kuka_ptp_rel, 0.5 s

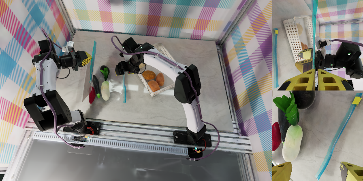R joints 48 124 112 -56 -17 23, 303 107 130, 2 47 -88, 48 -78 -41, 64. L joints 26 71 59 -49 72 -22, 294 274 257, 55 -78 -29, 6 -31 95, 3. Camera -185 3 860, 47 3 -88, 10 -100 2

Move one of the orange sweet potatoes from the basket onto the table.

R: PTP_REL {A1 -15.96, A2 7.12, A3 10.05, A4 -14.94, A5 -3.68, A6 -45.54}
R: GRIP(64.2)
L: GRIP(0.0)
